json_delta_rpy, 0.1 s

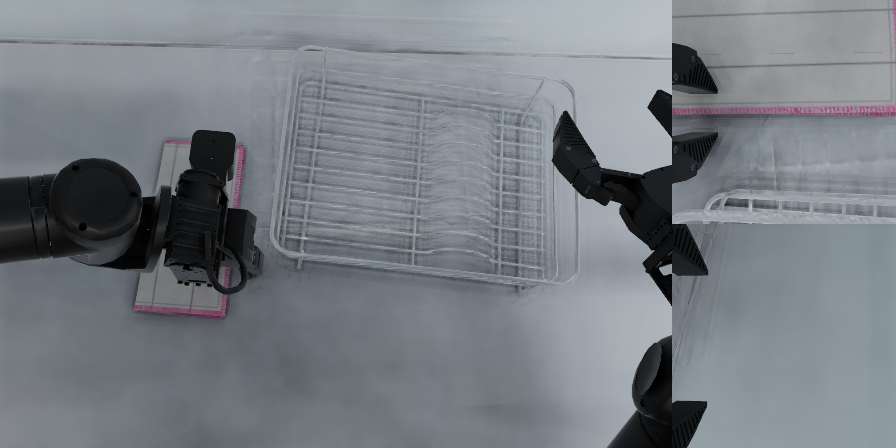R 483 -353 268, 94 22 -27, 24 -97 2, 108. L 353 68 19, 0 0 -100, -9 -100 0, 37. Camera 148 -1 847, 31 -9 -95, -2 -100 9

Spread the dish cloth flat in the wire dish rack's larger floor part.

{"left": {"position": {"x": -0.2, "y": 2.6, "z": 3.3}, "rotation": {"roll": -0.4, "pitch": 0.0, "yaw": 0.0}, "grip": 0.34}}
